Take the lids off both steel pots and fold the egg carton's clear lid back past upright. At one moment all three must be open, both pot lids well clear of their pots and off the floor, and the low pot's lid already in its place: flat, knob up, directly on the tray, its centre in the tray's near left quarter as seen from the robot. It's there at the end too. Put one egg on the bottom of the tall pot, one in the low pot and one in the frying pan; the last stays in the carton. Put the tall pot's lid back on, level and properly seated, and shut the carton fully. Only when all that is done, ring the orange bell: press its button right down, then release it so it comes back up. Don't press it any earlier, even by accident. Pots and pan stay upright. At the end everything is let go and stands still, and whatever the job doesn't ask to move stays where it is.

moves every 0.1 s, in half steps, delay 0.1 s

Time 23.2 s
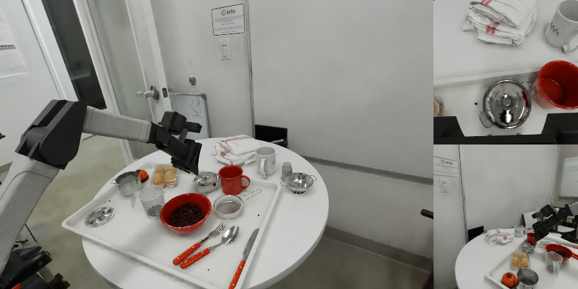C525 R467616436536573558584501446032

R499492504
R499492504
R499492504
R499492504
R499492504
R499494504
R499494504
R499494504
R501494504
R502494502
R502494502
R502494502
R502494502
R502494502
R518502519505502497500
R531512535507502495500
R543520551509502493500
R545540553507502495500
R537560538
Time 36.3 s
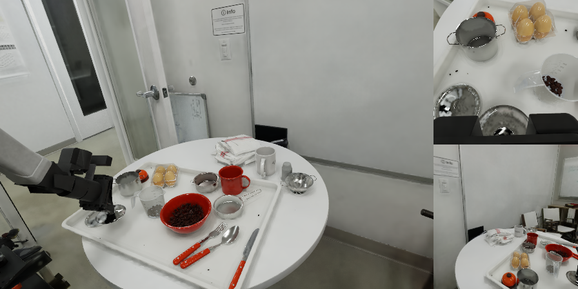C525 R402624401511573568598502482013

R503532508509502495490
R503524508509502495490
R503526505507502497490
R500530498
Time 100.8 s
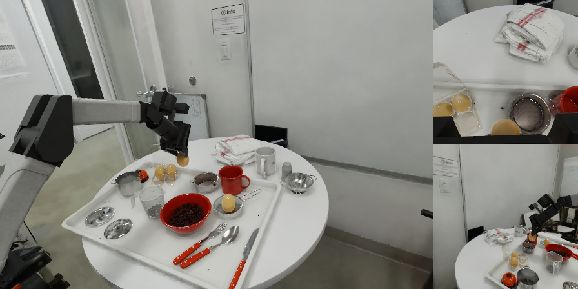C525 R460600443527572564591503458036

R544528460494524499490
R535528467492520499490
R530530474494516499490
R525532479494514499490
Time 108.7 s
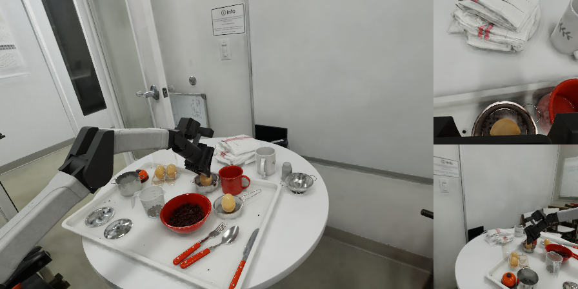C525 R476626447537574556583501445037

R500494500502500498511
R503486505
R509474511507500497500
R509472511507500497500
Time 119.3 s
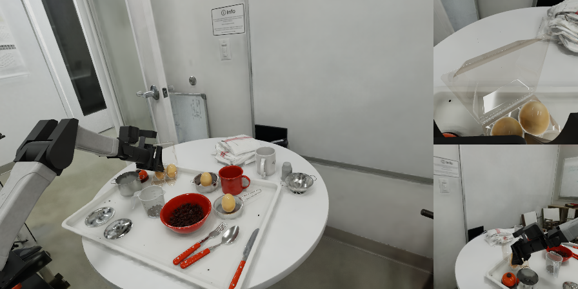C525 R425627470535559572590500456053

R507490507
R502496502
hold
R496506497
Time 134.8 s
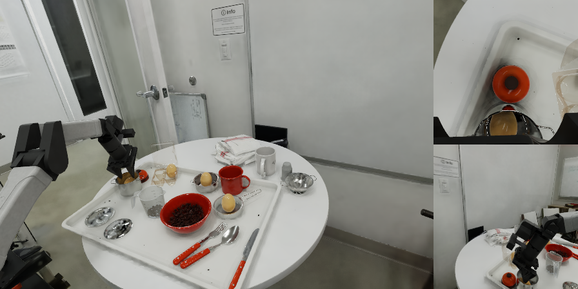C525 R396624457503589546600501492048

R504398517518502499500
R501390506516500498500
R499388496514500498500
R493426477506500499500
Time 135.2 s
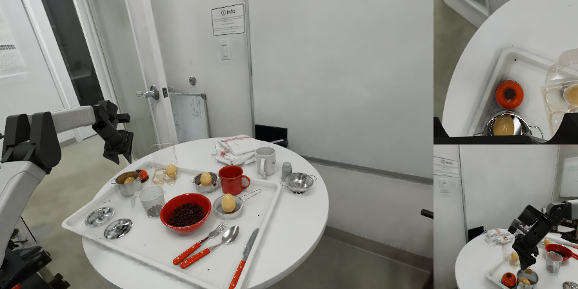C525 R397604461504582557600501492048

R490470456
R484524439490498501500
R479554434488496500500
R472568427488494500494
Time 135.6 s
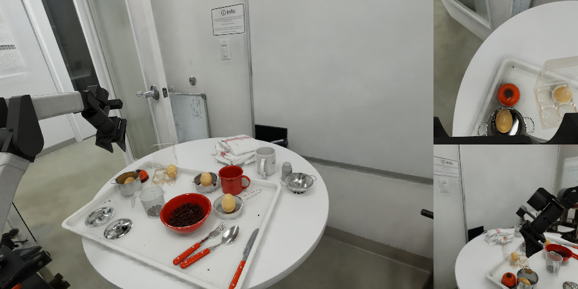C525 R396598453504582557600501492048

R467560431494492499494
R474534458500494500500
R475524464504494499500
R477526464506494499495
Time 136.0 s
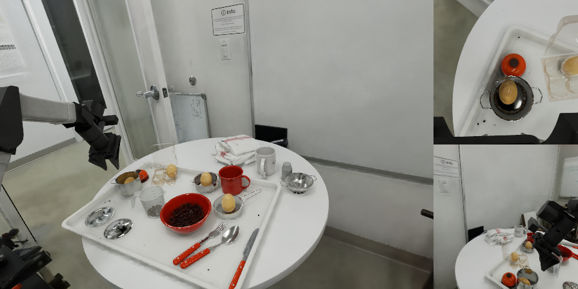C525 R392605442502585553600501495042

R475536448502494500500
R472546438498492500495
R471550435498492500500
R470552429496492499500
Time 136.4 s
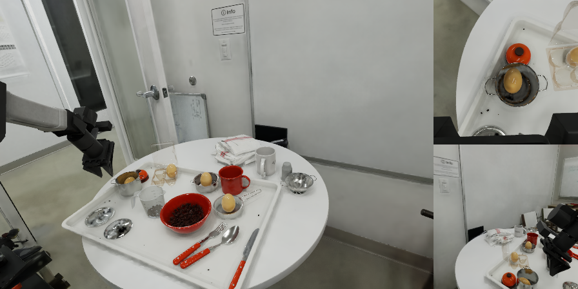C525 R389609433501585553600501497035

R475538450498494500500
R476536454498494500500
R478534454
R479540447498494500500
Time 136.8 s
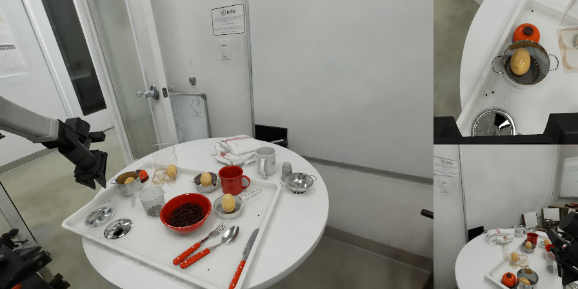C525 R385614423500585552600501500035

R479540447496494499500
R485534464
R488528470498496500494
R489524474498498500494
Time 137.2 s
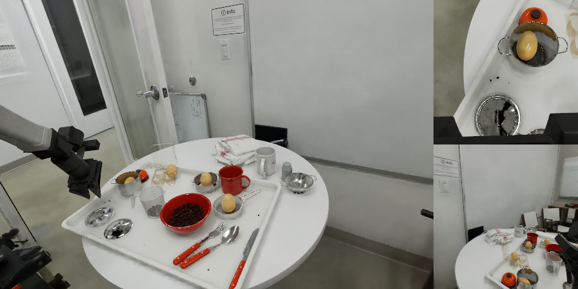C525 R383618416499586552600501502030

R490524472
R490526472
R490528470494498499500
R492528471494498499500
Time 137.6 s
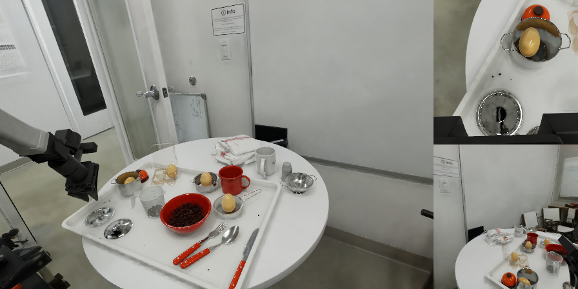C525 R382619414498585552600501503028

R492526471494498499500
R492524473494498499500
R493522479494500499500
R494520483494500499500
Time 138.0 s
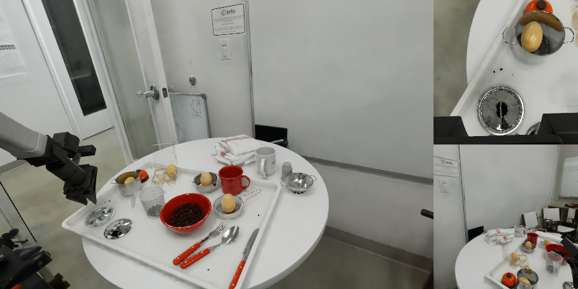C525 R381620412498585552600501504028

R496520485494500499500
R498520484494500499500
R498520484494500499500
R498520484494500499500
R498518484494500499500
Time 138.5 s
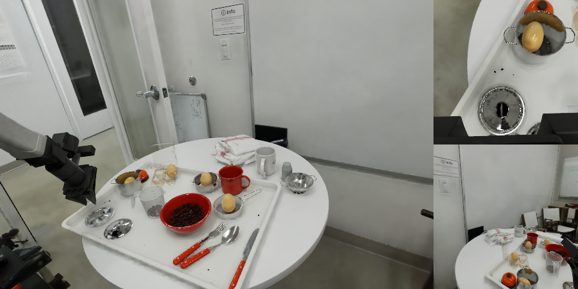C525 R381620412498585552600501504028

R498514488
R499512494
R501508496
R501508496
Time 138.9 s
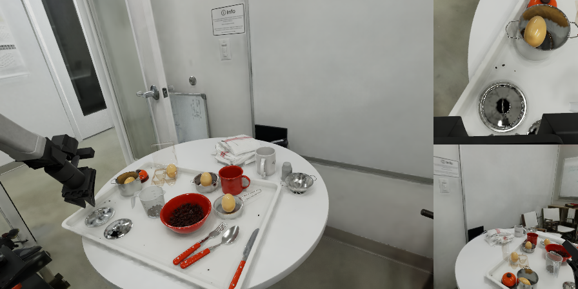C525 R381621411497586551600501504028

R500508498
R500508498
R500506498
R500506498
R500506498
R500506498
R500506498
R500506498
R500506498
R500504498
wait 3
R497514518
R495528538504502501500
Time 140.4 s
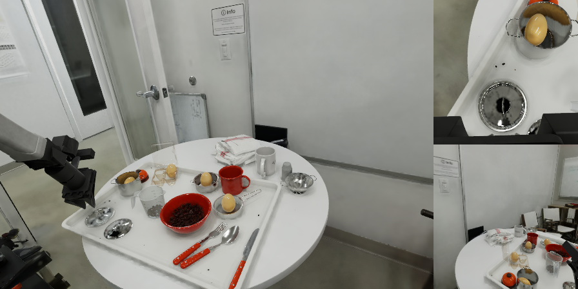C525 R381622410497586550600501504028

R492538555508502501500
R492528572512502502500
R493508580518502501500
R494488572520502501500
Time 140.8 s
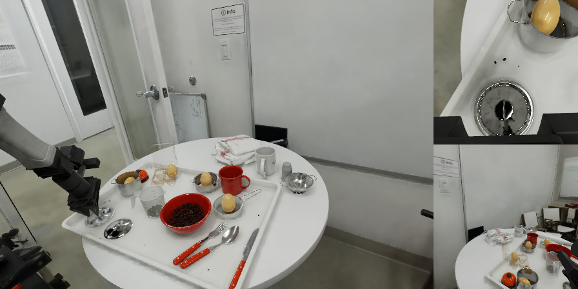C525 R380633414497588548600501504028

R496490556516502500500
R496498540510502499500
R499508532
R500506526504502499500
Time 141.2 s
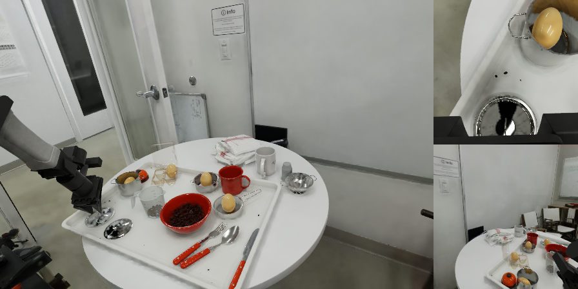C525 R379635417497586550600502503028

R501500524
R501496524504500499500
R501496524504500499500
R501498522502500498500
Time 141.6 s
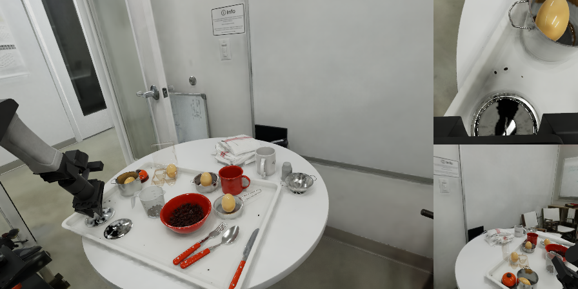C525 R379637417497587549600502503028

R501498520
R501492520
R501494518
R501492518
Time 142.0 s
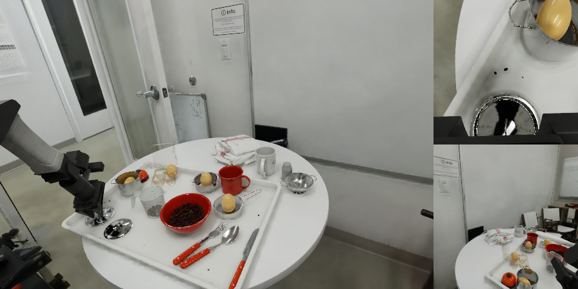C525 R379638417497587549600502503028

R501492518
R501492518
R501492518
R502494514
R501494508
R501496504
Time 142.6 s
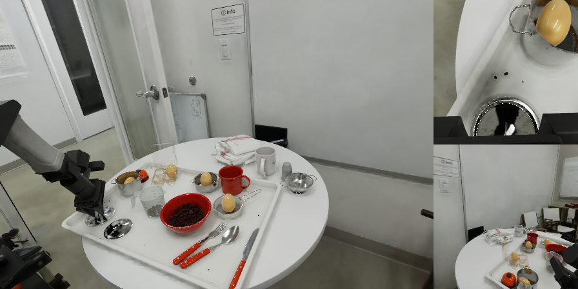C525 R379638419497587550600502503028

R502496502
hold
hold
hold
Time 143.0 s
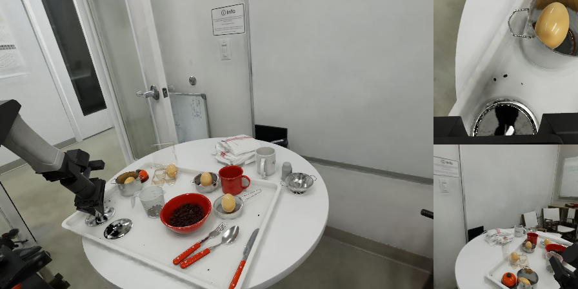C525 R379637419498586550600501503028

hold
R500500498500500500472
R500500498500500500472
R500500498500500500486
hold
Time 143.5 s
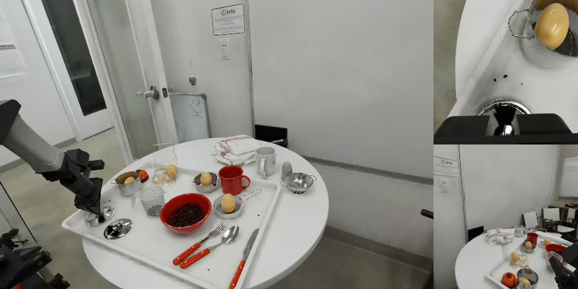C525 R379637420498586550600501503002

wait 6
R499478506504500501498
R498458516510500499498
R498430526516500500498
R497404536522500501498
R507376539520502501499
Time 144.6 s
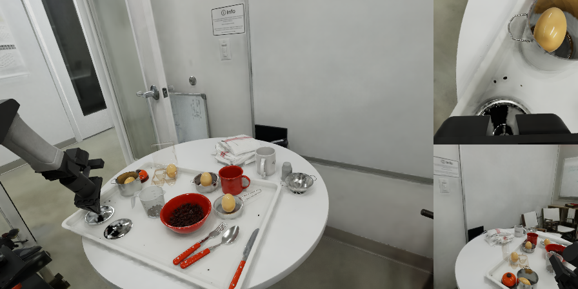C525 R379634421498585553600501503002

R517362539512504502499
R533382549504508501499
R544406561498508500499
R557434556492510501499
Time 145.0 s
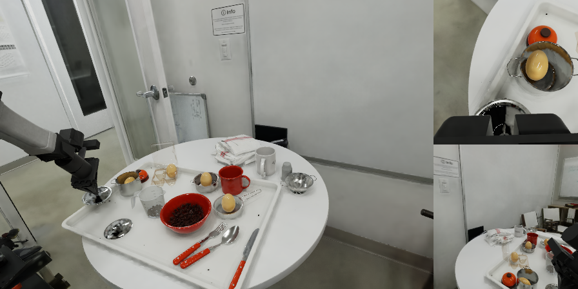C525 R381616431498580560600501501002

R560466545484510500499
R553502526476508501499
R541522508471506502499
R533522499473504502499
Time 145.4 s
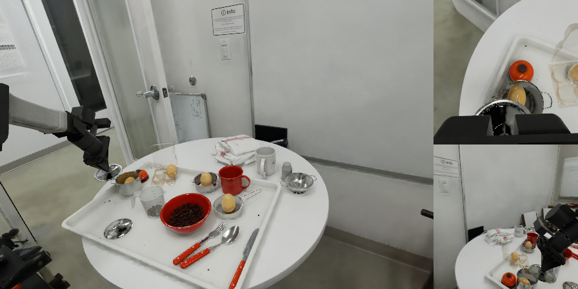C525 R389608443502581559600501495002

R525514495480502501499
R522504499484502502499
R520502503488502502499
R520504505490502503499
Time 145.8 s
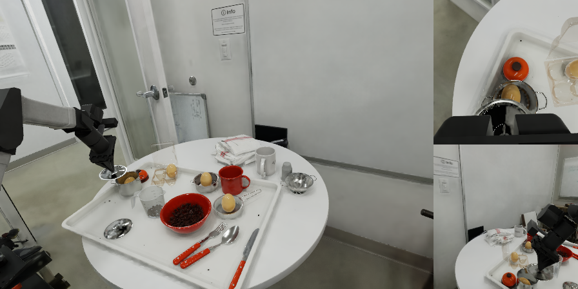C525 R391608445503584554600501493002

R520506501490502501499
R518508501490502503499
R518508503490502501499
R520506505490502501499
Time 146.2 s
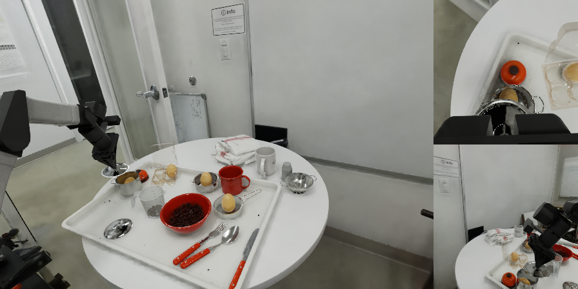C525 R393607447503585553600501492002

R516506498492502501499
R515508494492500501499
R514510488492500501499
R514510490494500501499
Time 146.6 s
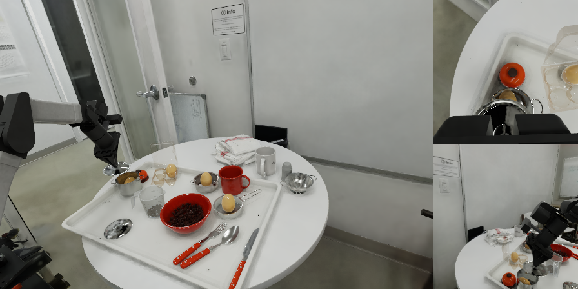C525 R393607448504586552600501492002

R513508494
R513508496
R509508495
R505506497
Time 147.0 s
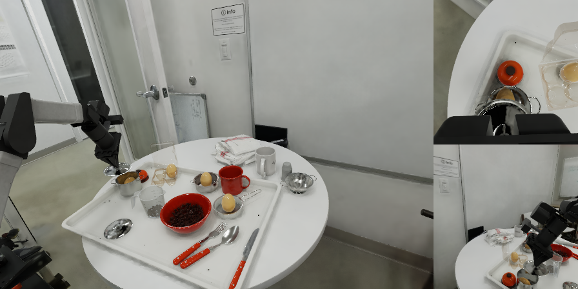C525 R395608447504586551600500491002

hold
hold
R495498503
R495498503
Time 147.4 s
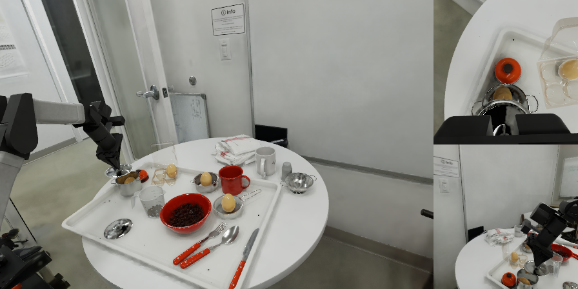C525 R396608447504587550600500491002

R495500503
R496500501
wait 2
R501504520504500499499
R505508535507500497499
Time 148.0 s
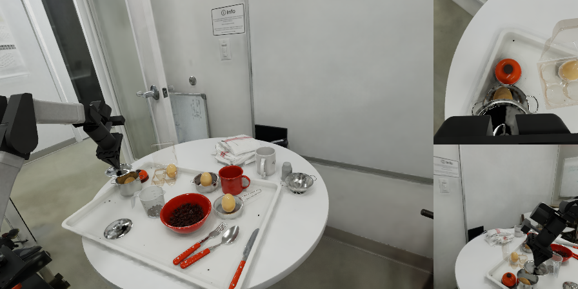C525 R396608447504587550600500492002

R505508535507500497499
R508510531507500497499
R508510527507500497499
R510506532507500495499
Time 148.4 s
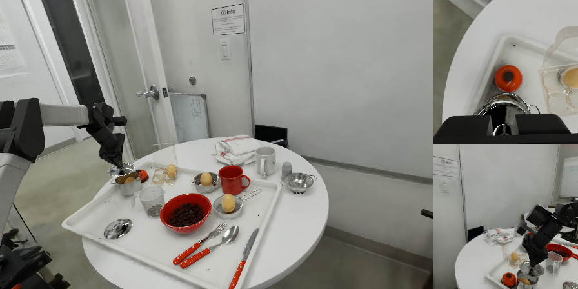C525 R396611452504586551600500492002

R508504529507502495499
R507506521505502497499
R507510511
R505512507
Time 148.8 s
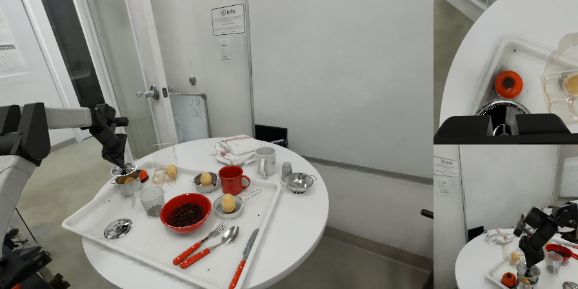C525 R396613455504585552600500492002

R505516507501500496499
R505514507
R505510507
R505502509
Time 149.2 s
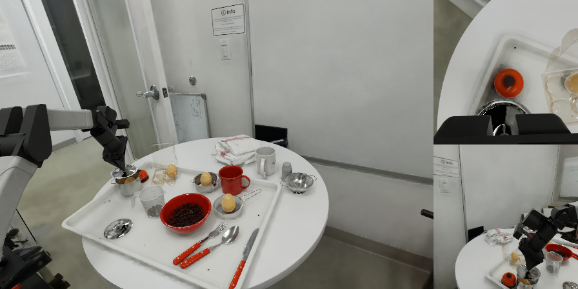C525 R396615454504586551600500493002

R505496509
R505496509
R507496509
R507496509
R505496509
R505498507
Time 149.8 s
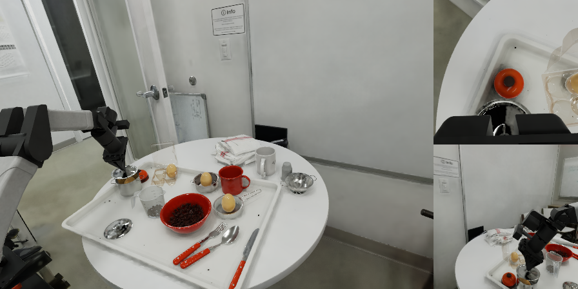C525 R397615455504585552600499493002

R504498503
hold
hold
hold
